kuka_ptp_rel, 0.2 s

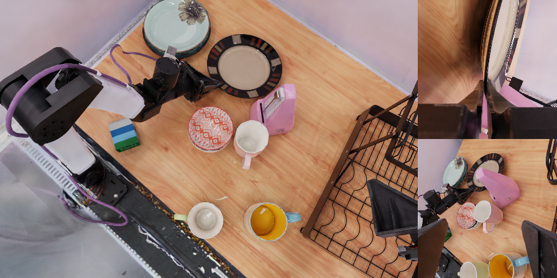R joints 1 68 78 -31 -38 24, 323 -188 358, 73 62 -30, 38 -72 -58, 86. L joints -5 102 30 44 5 -87, 412 220 45, 86 -16 -48, 47 -9 88, 3. Camera 132 2 763, 19 17 -97, 65 -76 0

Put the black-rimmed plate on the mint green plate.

L: PTP_REL {A1 -0.01, A2 -0.10, A3 0.08, A4 0.21, A5 0.02, A6 -0.19}
L: GRIP(0.0)
